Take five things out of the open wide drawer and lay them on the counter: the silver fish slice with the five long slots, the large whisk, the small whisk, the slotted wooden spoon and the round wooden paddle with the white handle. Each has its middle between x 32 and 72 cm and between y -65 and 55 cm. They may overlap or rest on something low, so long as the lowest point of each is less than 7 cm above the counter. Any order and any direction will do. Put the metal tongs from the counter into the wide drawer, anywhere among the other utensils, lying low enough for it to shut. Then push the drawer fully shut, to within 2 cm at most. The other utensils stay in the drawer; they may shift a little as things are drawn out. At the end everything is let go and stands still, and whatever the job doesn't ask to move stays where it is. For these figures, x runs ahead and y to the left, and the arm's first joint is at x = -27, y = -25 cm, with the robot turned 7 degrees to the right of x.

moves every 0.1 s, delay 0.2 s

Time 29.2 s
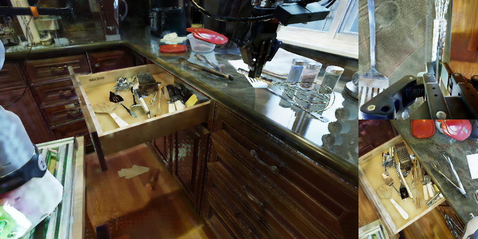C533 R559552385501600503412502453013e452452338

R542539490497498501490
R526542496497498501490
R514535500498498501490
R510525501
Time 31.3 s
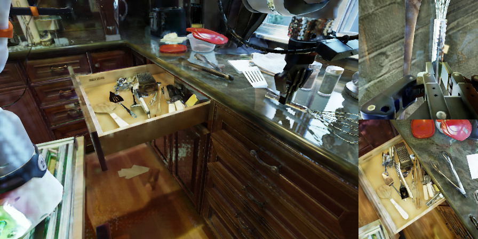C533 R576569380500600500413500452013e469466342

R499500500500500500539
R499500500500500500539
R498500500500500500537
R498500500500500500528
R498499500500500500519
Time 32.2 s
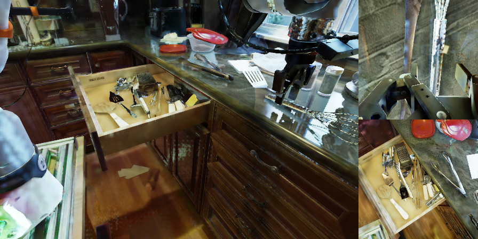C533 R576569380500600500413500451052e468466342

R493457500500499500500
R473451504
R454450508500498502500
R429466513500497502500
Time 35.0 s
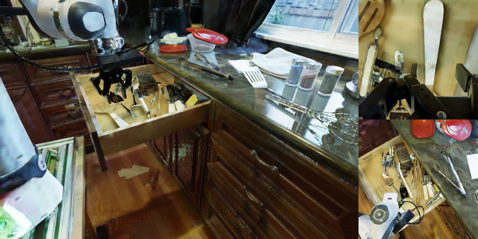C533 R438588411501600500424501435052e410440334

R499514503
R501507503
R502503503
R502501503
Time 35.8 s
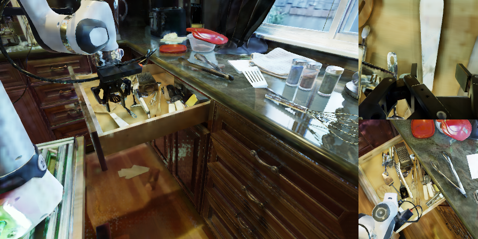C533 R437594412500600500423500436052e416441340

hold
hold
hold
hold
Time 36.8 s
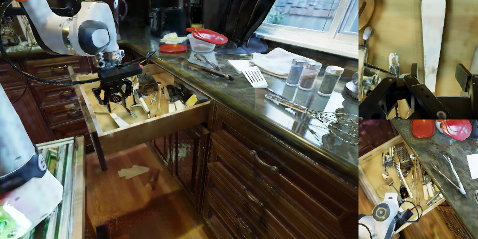C533 R438596412501600501423501436052e420442342

R501532500
R501531501
R500528501
R499522502
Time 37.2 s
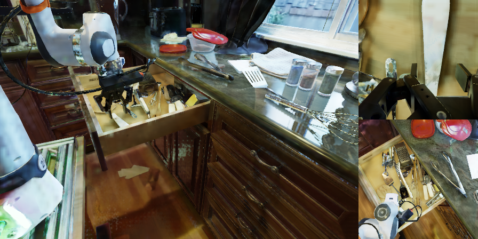C533 R438604412501600501423502436052e427445348

R498517502
R499511502
R500507502
R501503501
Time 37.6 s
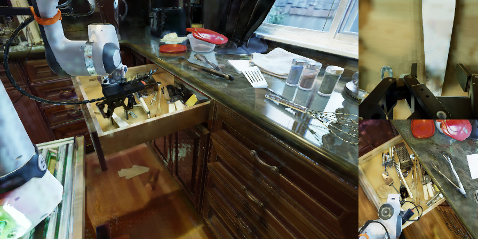C533 R437610412499600501423500437052e433449353

hold
hold
hold
hold
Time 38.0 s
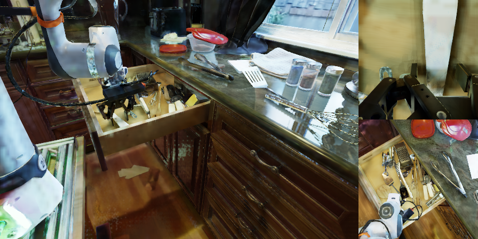C533 R437611412500600501423500437052e434450355

hold
R500499500500499499460
R500499500500499500460
R501499500500500500460
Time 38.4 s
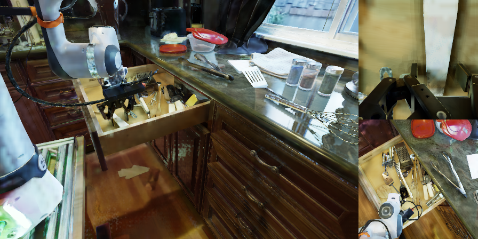C533 R437611412500600500423500436049e433450355

R501499499500500500461
R501499499500500500465
R501499499500500500465
R501494498500500500465
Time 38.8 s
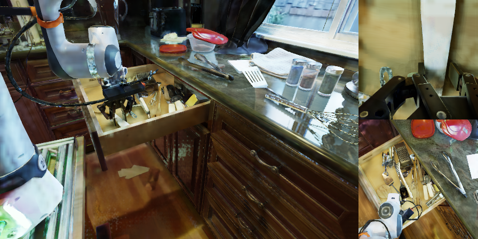C533 R437611412500600500423500436035e433450355

R502490498
R503478495
R504467492
R505449488499500499490
R505435485498501498490
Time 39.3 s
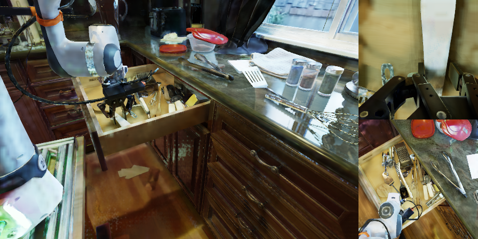C533 R437608414498600502422500437035e430448351

R507423483497501497490
R509415482498502496490
R516419480499502496490
R520427479499503497490
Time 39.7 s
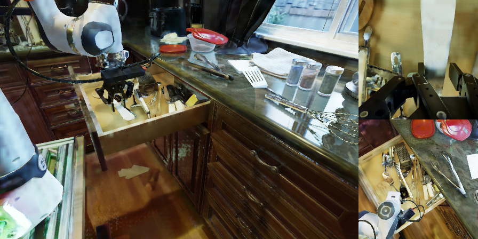C533 R439590414498600501420499441035e415442339

R519444480
R516458484500502501490
R508473489
R502483493500499503490
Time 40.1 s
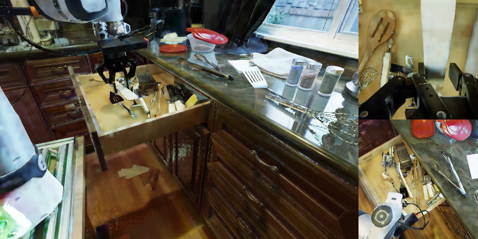C533 R447571409503600500417503444035e399440324

R497491496500499503490
R495494498500498504490
R494496498500498504490
R494496498500498504490
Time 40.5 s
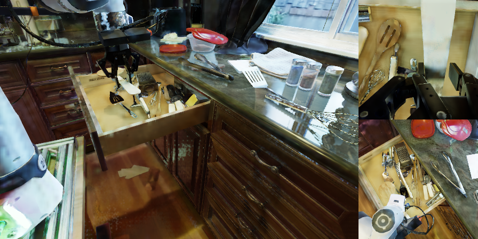C533 R450568408504600500417503445035e396440321

R493496499500499503490
R493496499500499503490
R494496499
R496497500
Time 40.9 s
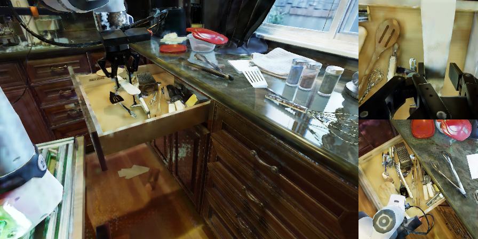C533 R449568407501600500417501444035e395441320

R498498500
hold
hold
hold
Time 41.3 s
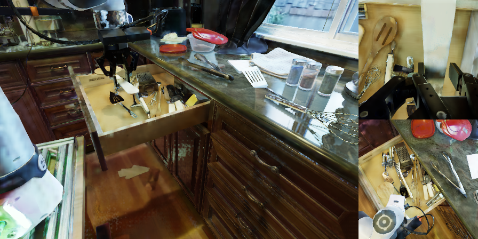C533 R448567407501600501417501444035e395441320

hold
R506499498
R512498496
R524494492
R536490488499501500490
R552486483499502500490
R563483479
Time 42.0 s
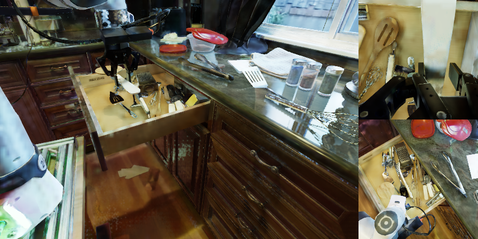C533 R451566406500600501417500444035e395441320

R575481475498502499490
R582481472498502499490
R588483471497503499490
R593486470497503500490
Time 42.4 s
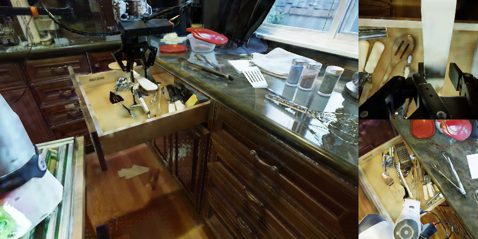C533 R470559400500600503416502446035e398440321

R596491470497503501490
R598495470497503501490
R600500470497502501490
R600504470496502501490
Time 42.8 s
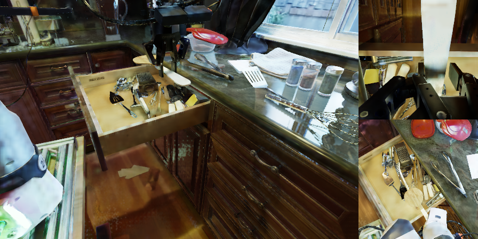C533 R495552391501600503413503450035e407439324

R601508471496502501490
R602510471496503502490
R602511470496503502490
R602512470496502502490
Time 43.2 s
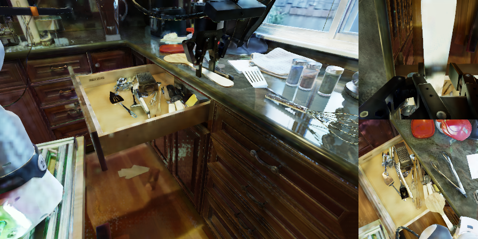C533 R522550383502600503412503453035e423441329

R598516470496502501490
R595520472496502501490
R578535476496502501490
R564548481496501501490
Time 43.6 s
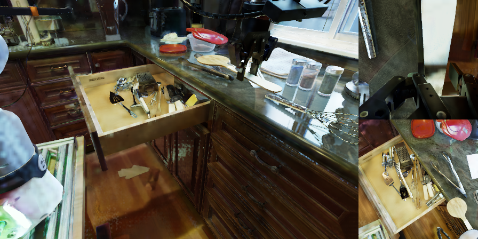C533 R549550375501600504410503456035e441446333

R543556487496500501490
R528557491496500501490
R520548494497499499490
R516538494497499498490
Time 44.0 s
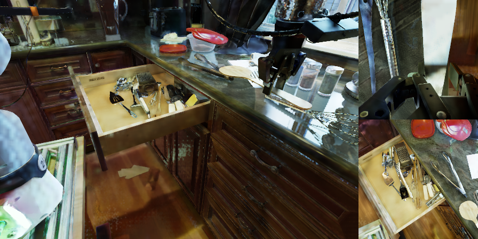C533 R561561371499600503410500457035e454453335

R513526494497499498490
R512519494497500498490
R512515493497500497490
R511514493497500497490
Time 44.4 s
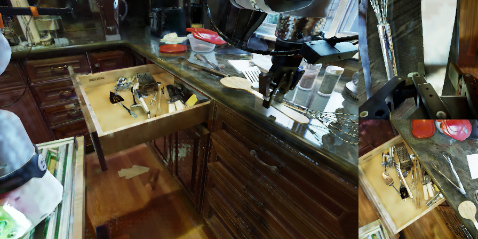C533 R562567371498600502410499457035e458456336

R511514493497500497490
R510514493497500498490
R510514493497500498490
R508513494
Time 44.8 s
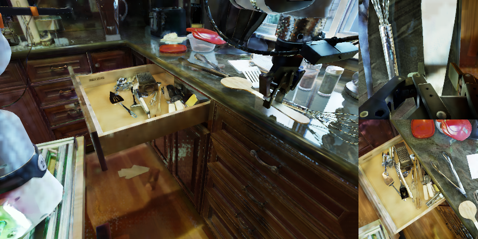C533 R563568371499600502410500456035e459456336

R506510496
R504505498
hold
R500497501
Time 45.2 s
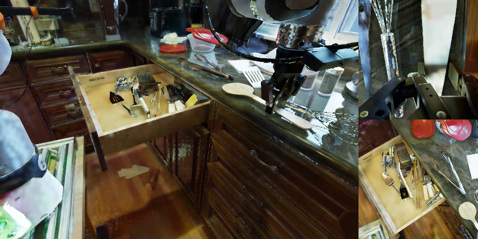C533 R565572370500600500410500456035e461458337

R499497501
R498498501
R497499501
R497499501
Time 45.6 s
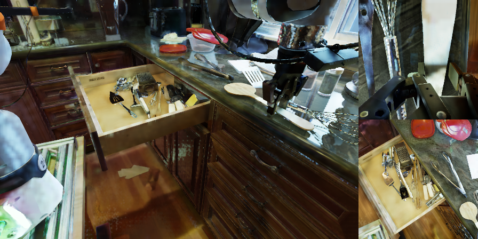C533 R566571370500600500410500457035e461458337

R497499500
R497499500
R498499499
R498499499
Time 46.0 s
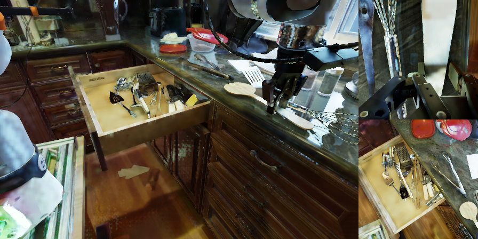C533 R565571370500600500410500457035e461458337

R498499499
R498499499
R498499499
R498499499
R498499499
R497499499
R498499500
R498499500
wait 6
R499500500500500500521
R500500500500500500521
R500500500500500500521
R500500500500500500514
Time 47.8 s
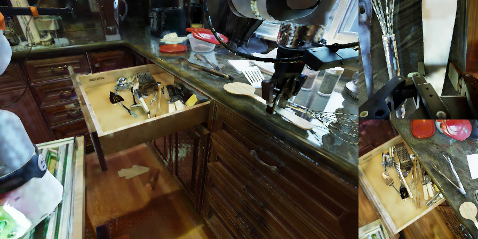C533 R565571370500600500410500457042e461458336

R500500500500500500505
hold
R500493500
R500487500
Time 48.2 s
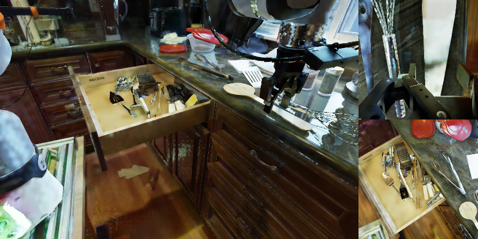C533 R565570370500600500410500457056e460457336

R500472500500499500500
R500460501
R496450516500498500500
R491446530500497499500
R483460553500497499500
